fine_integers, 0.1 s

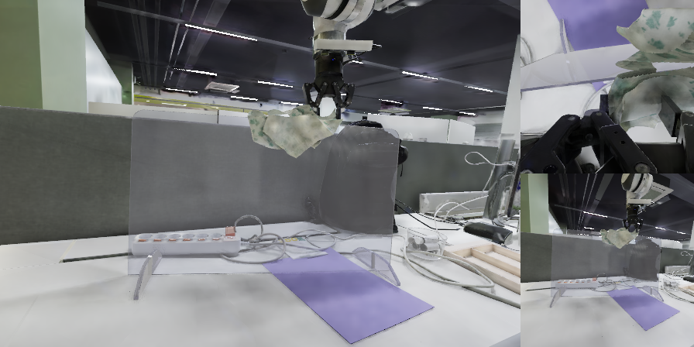R 626 -109 416, -13 1 -99, 38 92 -4, 53. Camera 43 345 341, 91 -41 -12, -40 -91 6
62646,-10892,41613,-5940,-29554,304,5269

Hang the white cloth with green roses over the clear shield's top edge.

63631,-9367,41394,-5543,-29616,81,1303
